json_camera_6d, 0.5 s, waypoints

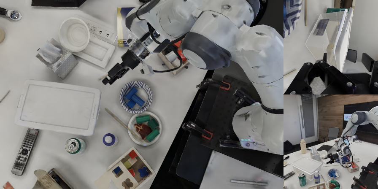R -144 -49 1155, -72 68 16, -18 4 -98, 75. Camera 1264, 0 -20 -98
{"arm": {"position": [-0.144, -0.049, 1.155], "rotation": [0.674, 0.733, -0.093, -0.178, 0.040, -0.983], "gripper": 0.075}}

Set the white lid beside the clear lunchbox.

{"arm": {"position": [-0.148, -0.046, 1.159], "rotation": [0.675, 0.735, -0.071, -0.058, -0.042, -0.997], "gripper": 0.076}}
